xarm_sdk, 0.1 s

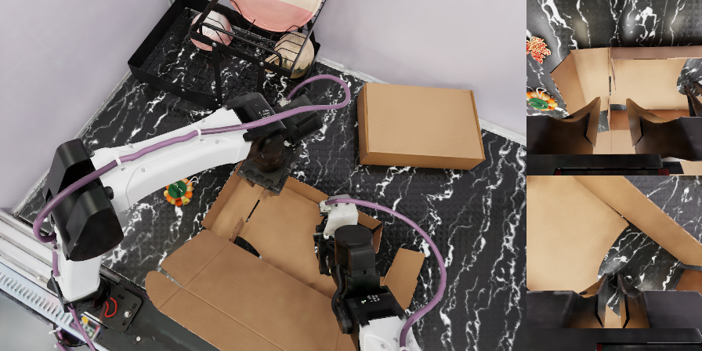R 310 -84 20, 55 39 -74, 59 -81 1, 15. L 348 87 87, 15 -2 -99, -2 -100 2, 40. Camera 146 -20 750, 31 17 -94, 45 -89 -1
right.set_servo_cartesian([310.4, -84.2, 20.2, 179.1, -42.2, 36.9])
right.set_gripper_position(148)
left.set_servo_cartesian([348.4, 87.2, 86.9, 179.0, -8.4, -1.0])
left.set_gripper_position(391)

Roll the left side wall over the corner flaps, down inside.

right.set_servo_cartesian([304.9, -85.2, 16.5, 179.7, -40.7, 37.0])
right.set_gripper_position(155)
left.set_servo_cartesian([352.8, 89.7, 69.3, 180.2, -8.8, -2.1])
left.set_gripper_position(390)
